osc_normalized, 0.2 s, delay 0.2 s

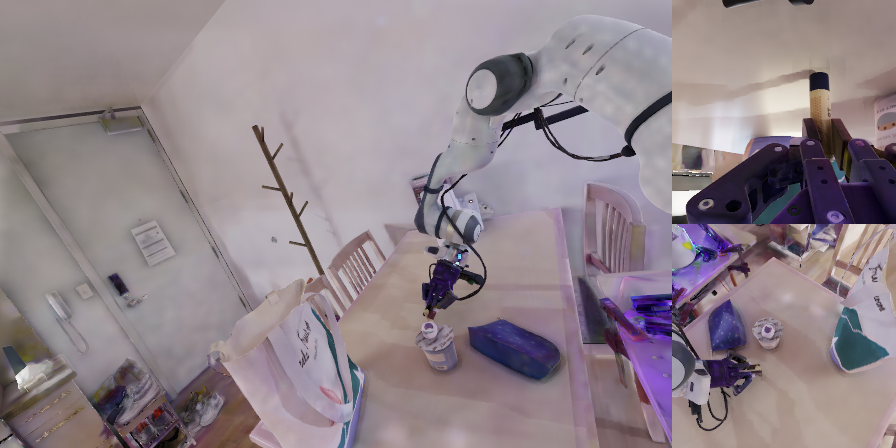R 552 -177 56, 45 64 -62, -82 58 0, 15. Camera 224 536 613, 57 -79 -23, -79 -47 -39

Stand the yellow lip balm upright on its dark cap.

[-0.001, 0.003, 0.001, 0.000, 0.000, 0.000, 1.00]
